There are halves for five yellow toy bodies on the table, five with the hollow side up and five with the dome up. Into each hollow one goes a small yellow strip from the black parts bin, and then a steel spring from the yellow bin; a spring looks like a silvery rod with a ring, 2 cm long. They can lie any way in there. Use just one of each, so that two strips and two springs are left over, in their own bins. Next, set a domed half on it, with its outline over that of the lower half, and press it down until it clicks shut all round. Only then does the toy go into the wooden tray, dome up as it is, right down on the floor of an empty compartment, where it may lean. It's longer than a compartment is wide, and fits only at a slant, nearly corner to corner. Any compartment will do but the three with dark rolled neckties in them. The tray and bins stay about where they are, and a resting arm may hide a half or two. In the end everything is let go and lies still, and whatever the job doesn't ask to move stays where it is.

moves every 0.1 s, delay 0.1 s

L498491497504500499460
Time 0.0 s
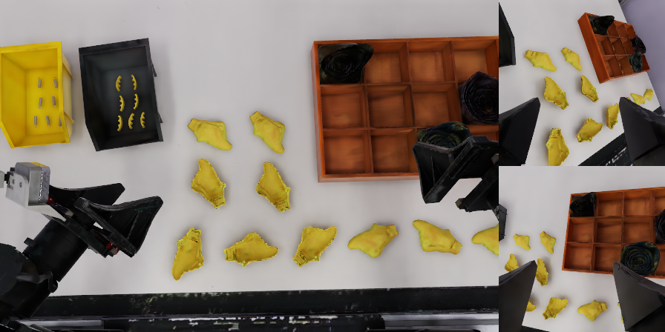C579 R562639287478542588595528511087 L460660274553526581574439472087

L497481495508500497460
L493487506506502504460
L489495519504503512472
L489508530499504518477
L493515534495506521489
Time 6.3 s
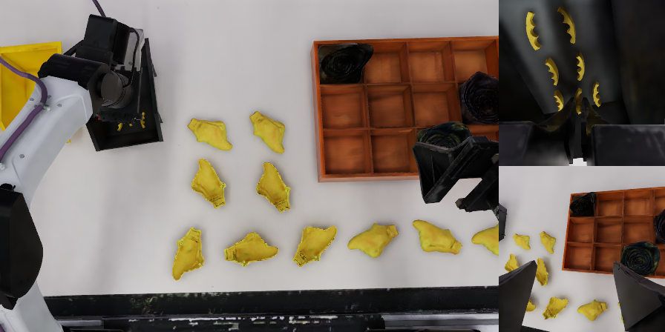C579 R562639287478542588595528511087 L444708317503596526600499491006

L504436504518500495495
L507441499516500495495
L516449490514501495495
L524456483512502494495
L534469474509503494495
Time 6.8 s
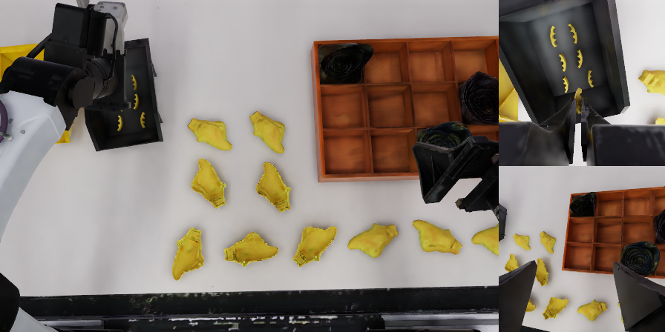C579 R562639287478542588595528511087 L445688319506590543600498491006

L540478471507502493495
L541486471504501493495
L540491474503500493495
L539493475503500493495
L538495473502500493495
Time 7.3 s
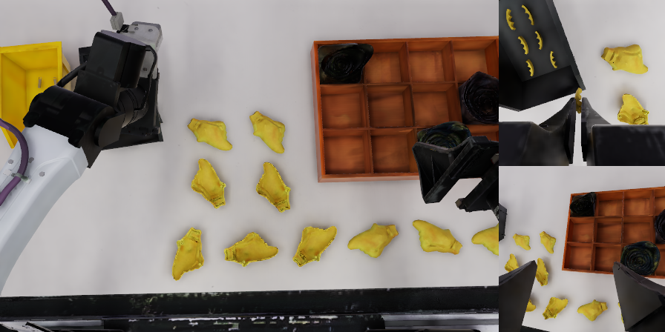C579 R562639287478542588595528511087 L460685308512589544599495484006

L539494473502500493495
L540492474502499493495
L540493474502499494495
L539494473501499494495
L537496472500499495495
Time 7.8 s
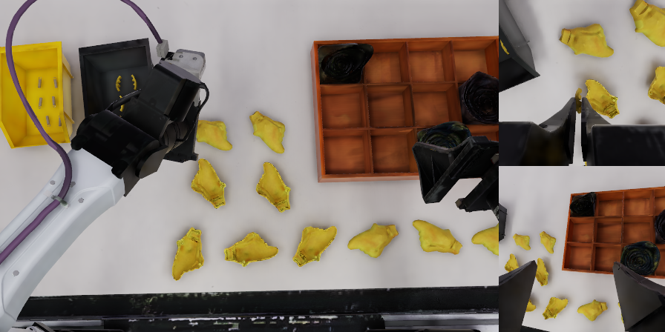C579 R562639287478542588595528511087 L475687298516590541597492479006

L536498471499499495495
L536501471498499496495
L536503470498499497495
L536505470497499498495
L536504471497499499495
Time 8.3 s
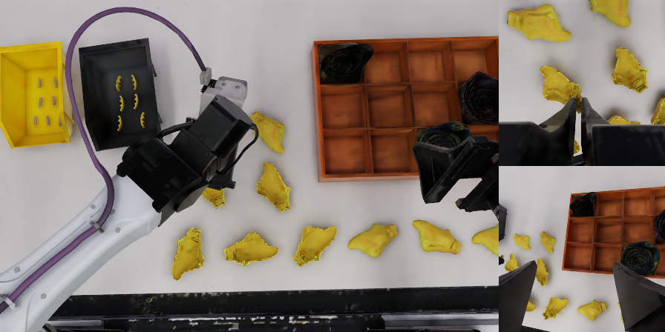C579 R562639287478542588595528511087 L490688288520590539596490475006

L537501472497499499495
L538498474498498498495
L537498473498498498495
L536499472498498499495
L536500471498499500495
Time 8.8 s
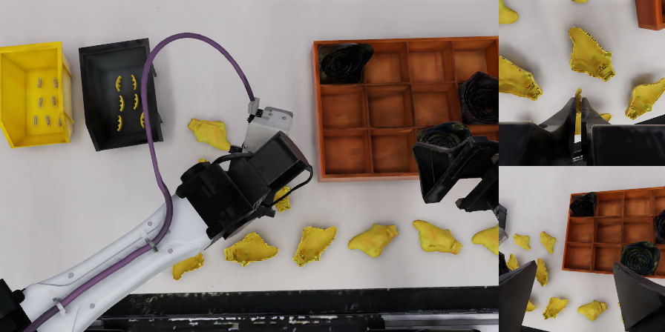C579 R562639287478542588595528511087 L504691277520592534595490471006

L536500471
L535501471498499500495
L533502471498499501495
L523499481
L519502483499497501495
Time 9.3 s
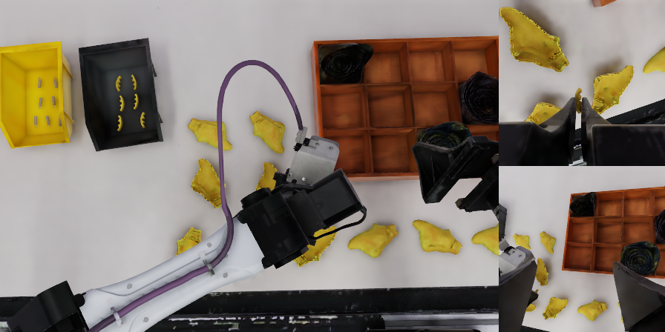C579 R562639287478542588595528511087 L519694267519593531594491468006

L515503484499497502495
L517504485499497502495
L513502487
L508504488499498502495
L504504492
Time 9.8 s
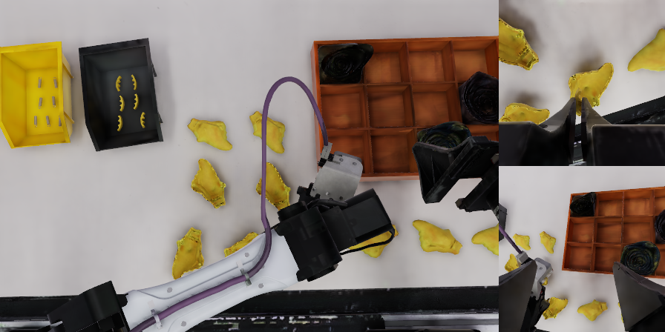C579 R562639287478542588595528511087 L526698262516595528594494468006

L504504495500498501495
L504504495500498501495
L505503494500498501495
L506502494500498501495
L505502494
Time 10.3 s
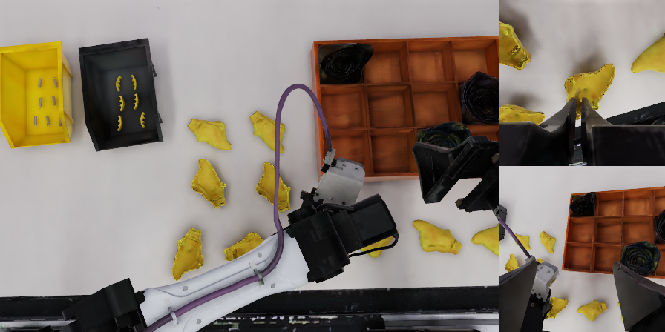C579 R562639287478542588595528511087 L526702261513595527595497468006

L504501494500499501495
L503499495
L503496496
L502495497
L502493497
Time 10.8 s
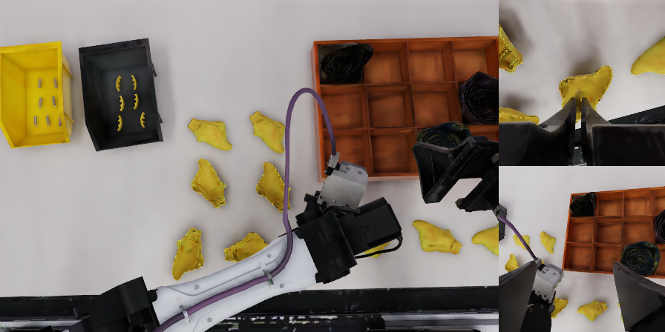C579 R562639287478542588595528511087 L527704260511596526595498467006

L502494497
L502494497
L502494498
L501495499
L501495500
L500496501
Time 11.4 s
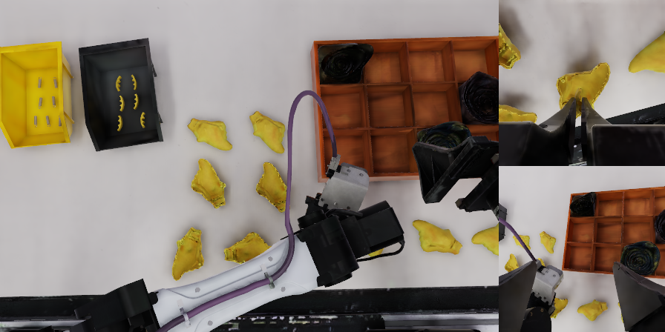C579 R562639287478542588595528511087 L528704259511596527595498468006

L500496501
L500496500
L500496500
L500497500
L500497500
L500497500
L500497500
L500497500
L500497500
L500497500
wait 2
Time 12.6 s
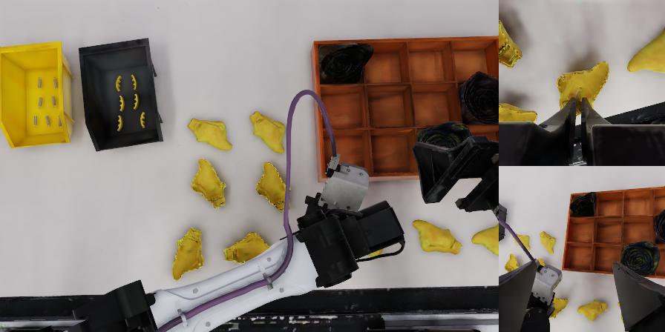C579 R562639287478542588595528511087 L528703259511596527595498469006

hold
L500502500
L500502500
L499502500
L500502500
L500502500
L499502500
L500507498
L500513497499501502495
L500516497498501503495
L499518496498501503495
L499518497498500503514
L499518497498500503508
L499518497498500503506
L499517497498501503500
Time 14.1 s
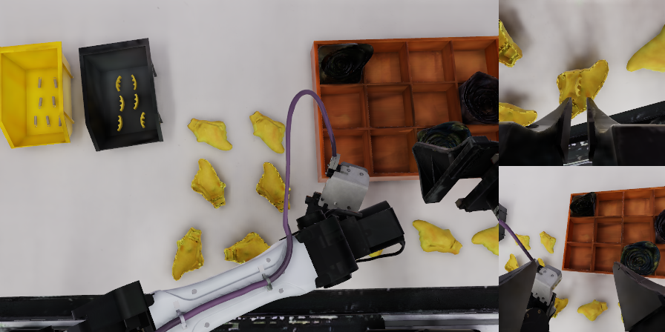C579 R562639287478542588595528511087 L528703259511596527595498469015

L499518497498501503500
L499516497498500503500
L500512497
L501496498500500499500
L503481501501500495500
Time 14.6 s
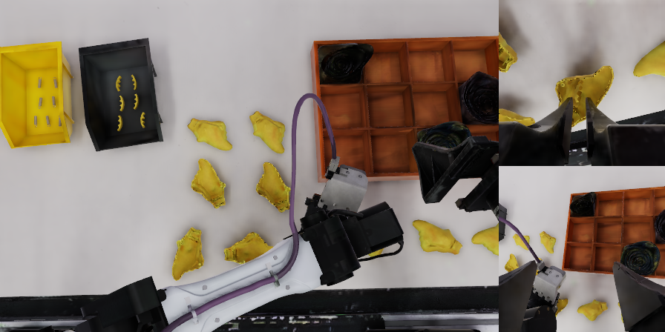C579 R562639287478542588595528511087 L527707258508596526595500468014

L495470507503499492500
L487460513504497490500
L477455519504496489504
L474452527505494487500
L470460532505494488500
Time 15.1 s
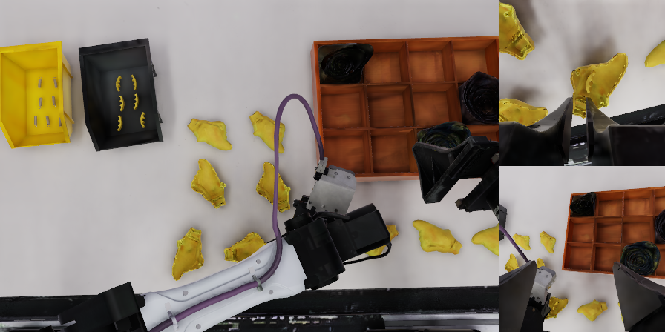C579 R562639287478542588595528511087 L522703259510596527595498470016

L467470532505494491500
L466477529504495492500
L467480527504496493500
L466479527505496493500
L467477529506497492500
